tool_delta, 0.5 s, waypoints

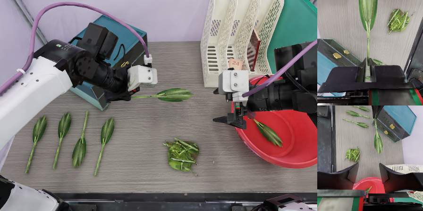R 144 445 257, -80 55 23, 7 -30 95, 71. L -98 503 326, 54 82 18, 7 17 -98, 6. Camera 707, -1 86 50, 100 2 0

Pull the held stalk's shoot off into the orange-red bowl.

R505509522496498499501 L536512501507507519496
